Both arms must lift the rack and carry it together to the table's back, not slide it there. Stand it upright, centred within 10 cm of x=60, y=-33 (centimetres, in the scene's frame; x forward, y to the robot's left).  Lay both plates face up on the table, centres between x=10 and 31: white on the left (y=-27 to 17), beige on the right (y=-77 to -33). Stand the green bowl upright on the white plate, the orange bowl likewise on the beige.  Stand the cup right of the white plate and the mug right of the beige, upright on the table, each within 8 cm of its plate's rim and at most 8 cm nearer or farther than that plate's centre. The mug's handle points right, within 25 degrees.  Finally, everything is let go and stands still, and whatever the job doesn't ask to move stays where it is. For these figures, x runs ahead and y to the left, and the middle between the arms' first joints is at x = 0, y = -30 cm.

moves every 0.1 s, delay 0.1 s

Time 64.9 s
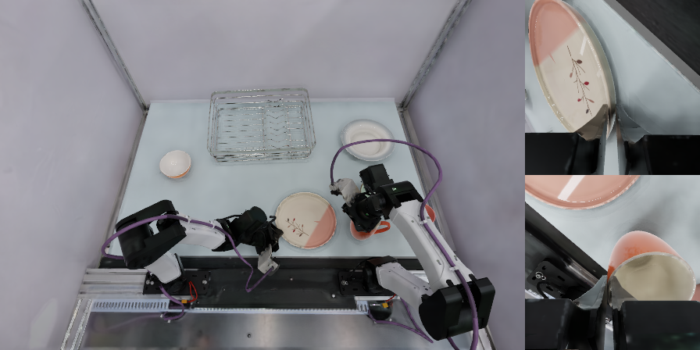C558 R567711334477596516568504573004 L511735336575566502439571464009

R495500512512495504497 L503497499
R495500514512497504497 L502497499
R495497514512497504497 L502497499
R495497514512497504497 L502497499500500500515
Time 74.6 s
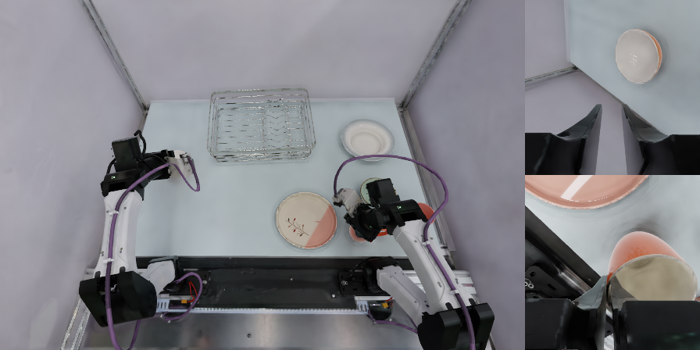C558 R568716332472593524564500577005 L419682379523565573514572432022

R495481507501490500497 L500502499
R492482510503483500497 L500502499
R490486511503478501497 L500502499
R487489511503475502497 L500502499
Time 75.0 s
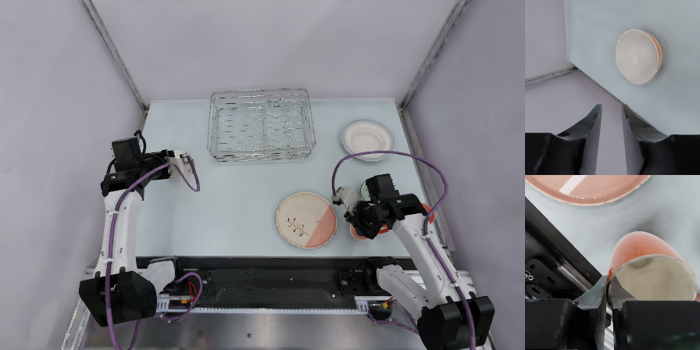C558 R568714333472594519558500581005 L419682379523565573514572432022

R486492510503476503497 L500502499
R486493510503478503497
R488495508504484503497
R490496507504490504497
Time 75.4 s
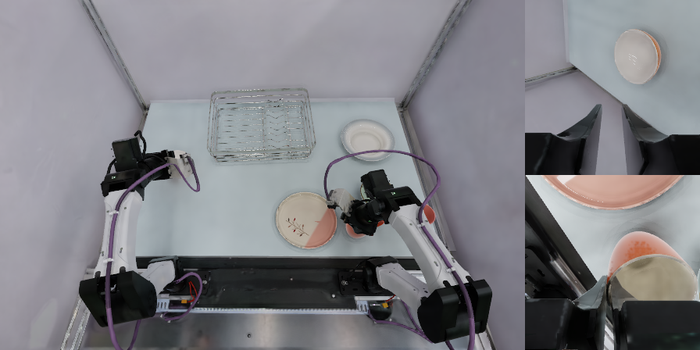C558 R567715334470595512541502591005 L419682379523565572514571431022

R491496507505494504497
R492498507504496504497
R492498505503497504497
R493498504502497504497
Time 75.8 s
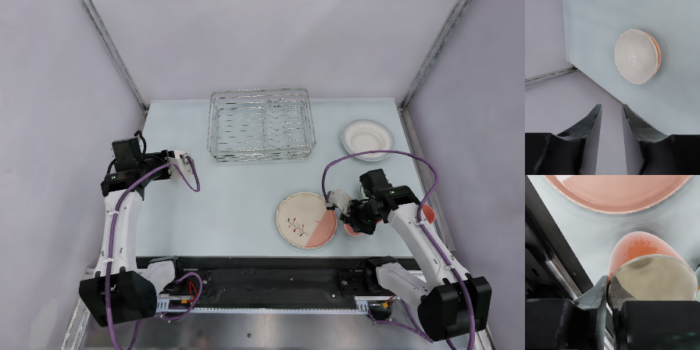C558 R566715335469594512537500593005 L419682379523565572514571431022

R493498502502498504497
R493499502501498504497
R493499501501498503531
R493498501501498503532
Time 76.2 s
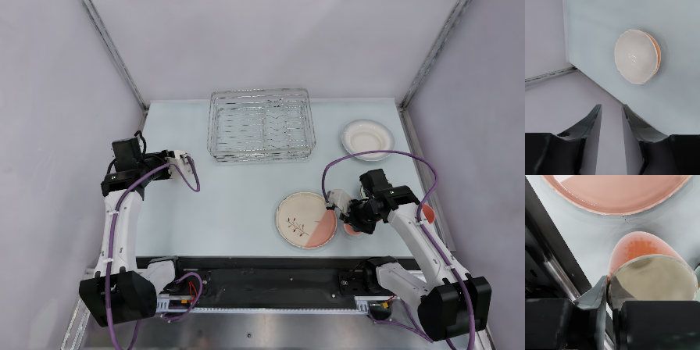C558 R566715335468594513536499593006 L419682379523565572514571431022

R494498501501498503527
R496499499
R498499498
R499500498
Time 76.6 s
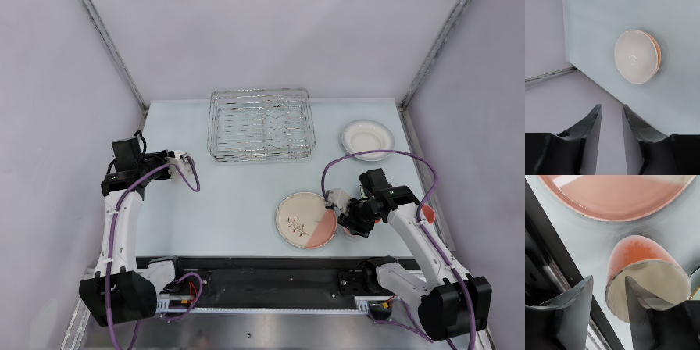C558 R564715336466593514535499594035 L419682379523565572514571431022

hold
hold
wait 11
R501493499
R500486499
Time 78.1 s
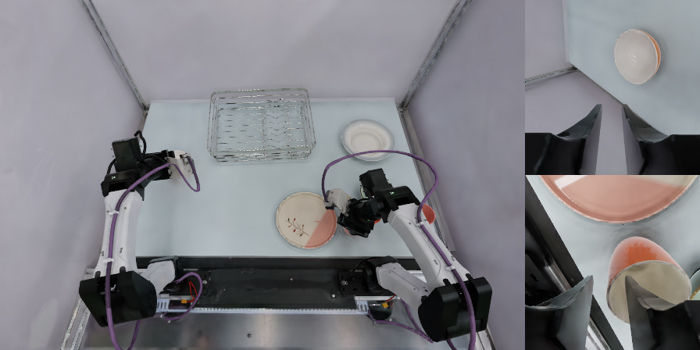C558 R564715336465593513534499594035 L419682379523565572514571431022

R500471499
R499456502
R498453507503501500500
R498459507503501499500
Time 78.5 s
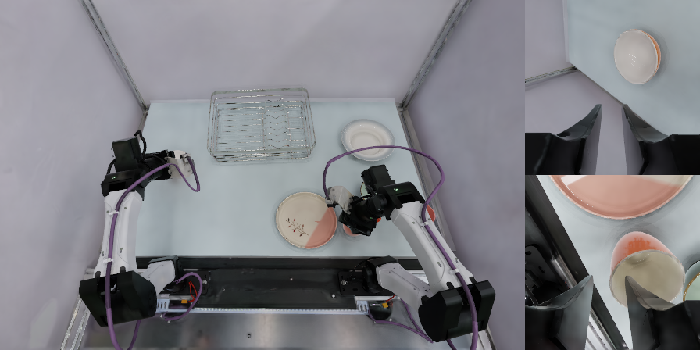C558 R564707336465593514534499594035 L419682379523565572514571431022

R496472515503502496500
R494478524506504493500
R493481538511506491506
R492482549516508490506
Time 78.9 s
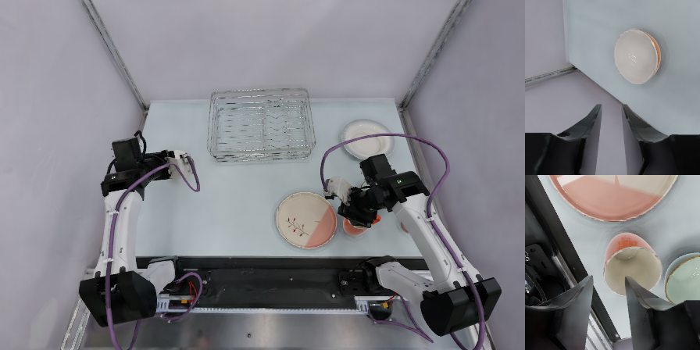C558 R561699338467593515532496595036 L419682379523565572514571431022

R494482553519509491505
R496485559521510490500
R499487563523510490500
R501488564523510491500
